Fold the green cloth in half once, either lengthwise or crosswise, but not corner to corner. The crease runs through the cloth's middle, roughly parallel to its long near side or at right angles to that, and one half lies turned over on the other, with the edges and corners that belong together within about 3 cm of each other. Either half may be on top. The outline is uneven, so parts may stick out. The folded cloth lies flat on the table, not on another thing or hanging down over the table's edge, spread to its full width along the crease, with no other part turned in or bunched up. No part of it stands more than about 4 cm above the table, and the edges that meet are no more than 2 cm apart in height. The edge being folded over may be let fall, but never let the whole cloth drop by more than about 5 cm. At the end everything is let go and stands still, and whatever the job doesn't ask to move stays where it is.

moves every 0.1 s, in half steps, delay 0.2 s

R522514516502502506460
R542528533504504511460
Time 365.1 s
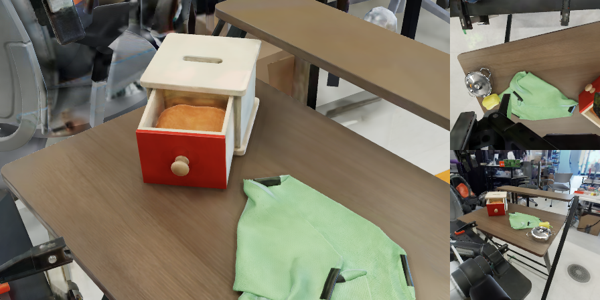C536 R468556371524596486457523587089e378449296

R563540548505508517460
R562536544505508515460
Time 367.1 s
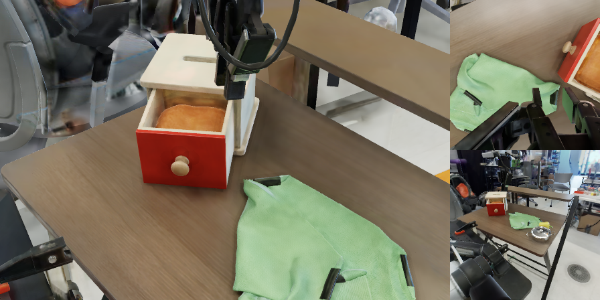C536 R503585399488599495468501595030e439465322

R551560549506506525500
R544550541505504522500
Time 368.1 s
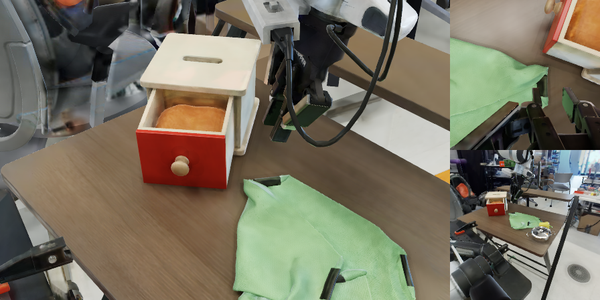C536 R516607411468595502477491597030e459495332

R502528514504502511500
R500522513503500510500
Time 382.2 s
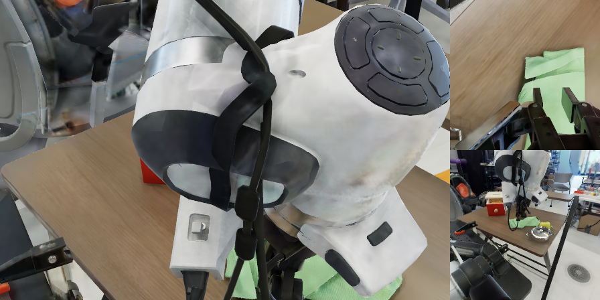C536 R513614363486590542509459591033e452471295

R502500499
R502500499
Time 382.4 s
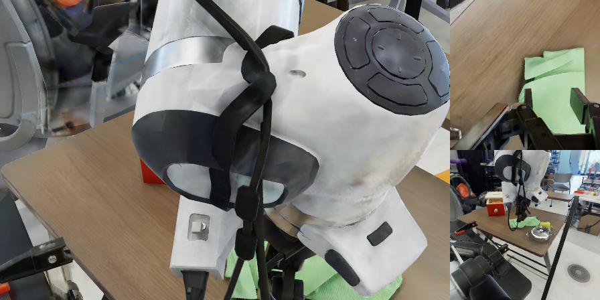C536 R513614363486590542509459591049e452471295

R502500499
R501500502
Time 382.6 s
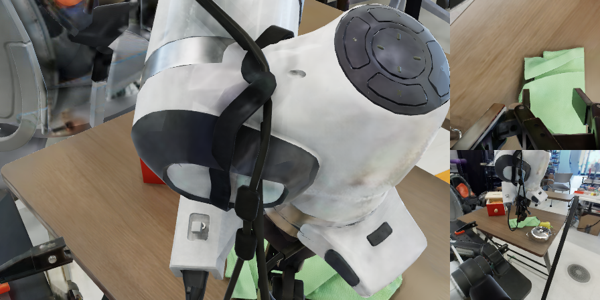C536 R513614363486590542509459591051e452471295

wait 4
R504456486
R508414472
R507372469
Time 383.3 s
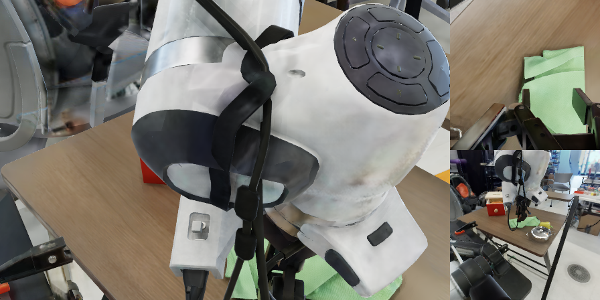C536 R513614363487590542509459591051e452471295

R499344469
R490380476
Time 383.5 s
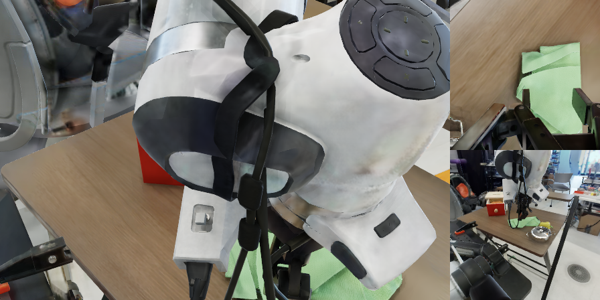C536 R515610362488590543510458590051e449469295

R485426484
R480470489
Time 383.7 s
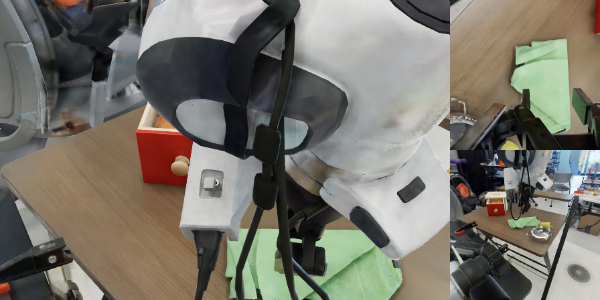C536 R517599360488589543510458590051e443463295

R482496495
R486504496
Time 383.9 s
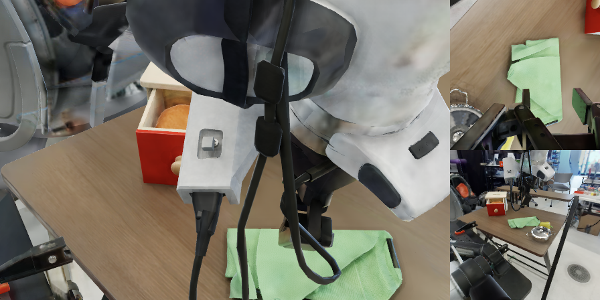C536 R516592359489590542509459591051e438460296

R491502497
R496500499
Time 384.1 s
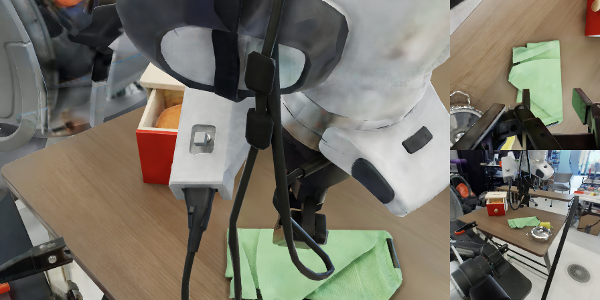C536 R515592359489590542509459591051e437459296

hold
hold
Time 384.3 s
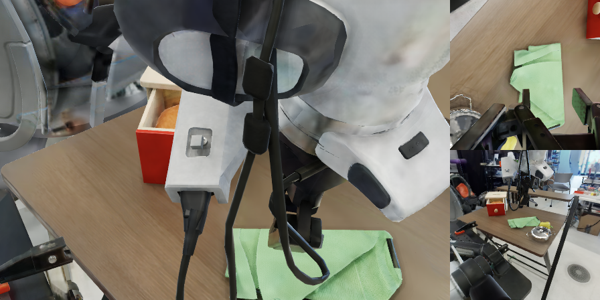C536 R514592358488590542510459591051e437459296

R503498503
R503498503
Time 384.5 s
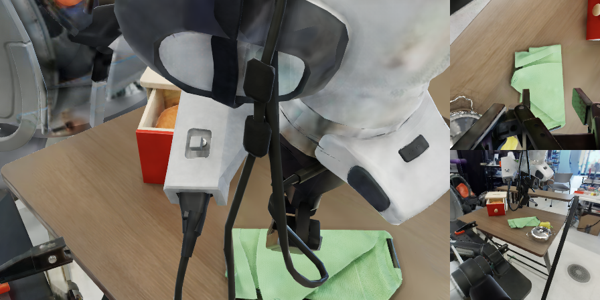C536 R514592358487590542510459591051e437459295

R505500503
R505500503
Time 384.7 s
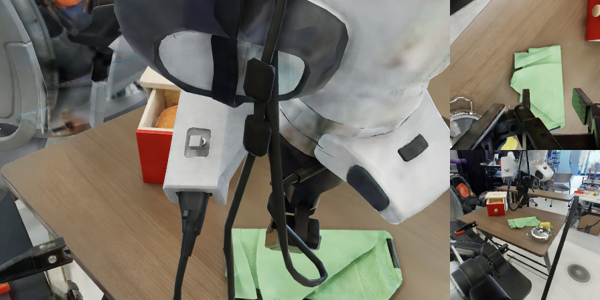C536 R514592358487590542510459591051e437459295

R505500503
R505500503
R504500501
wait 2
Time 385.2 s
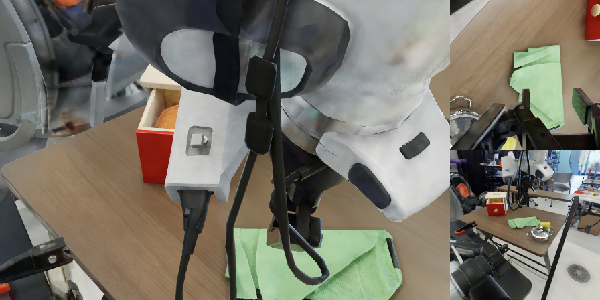C536 R514592358487590542510459591051e437459295

hold
hold
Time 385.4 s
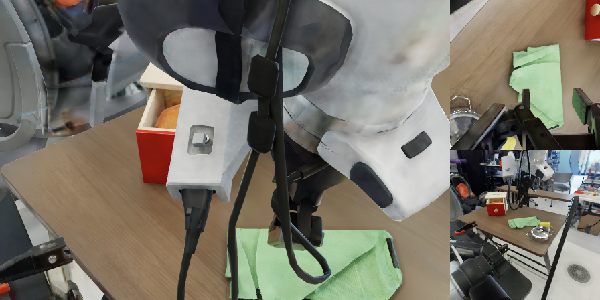C536 R514592359487590542510459591051e437459295

hold
hold
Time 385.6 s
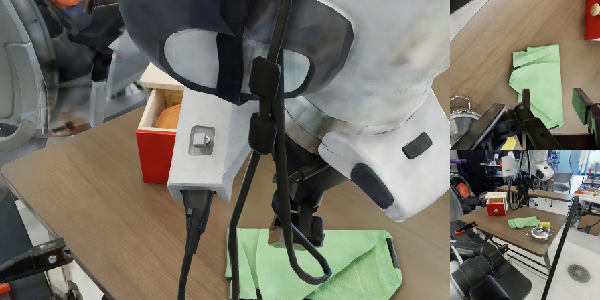C536 R514592359487590543510458590051e437459295

hold
hold
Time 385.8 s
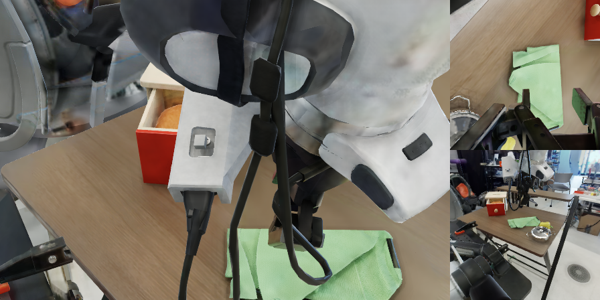C536 R514592359487589543509458590051e437459295

hold
hold
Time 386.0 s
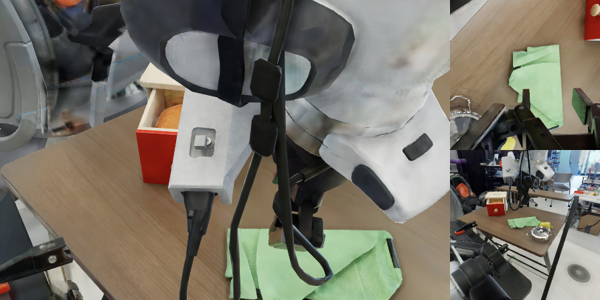C536 R514592359487589543509458590051e437459295

hold
hold
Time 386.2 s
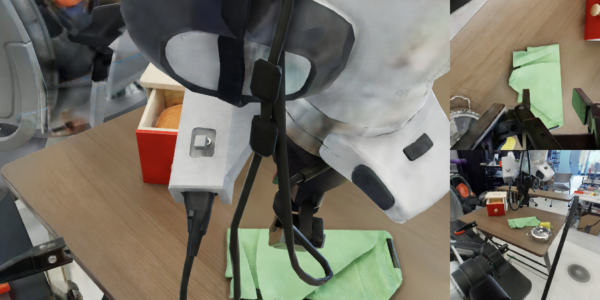C536 R514592359487589543509458590051e437459295

hold
hold
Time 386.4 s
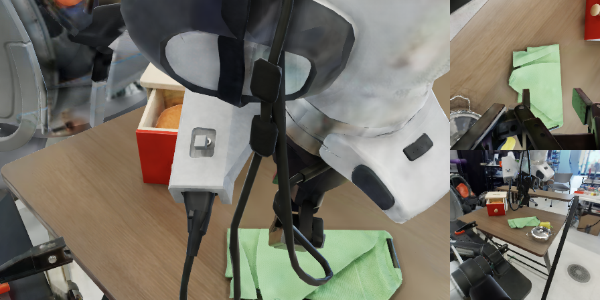C536 R514592359487589543509458590051e437459295

hold
hold
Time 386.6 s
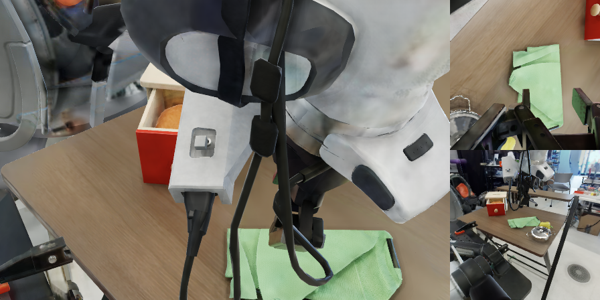C536 R514592359487589543509458590051e437459295

hold
hold
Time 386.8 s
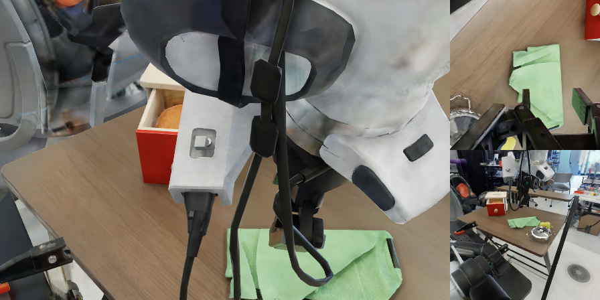C536 R514592359487589543509458590051e437459295

done
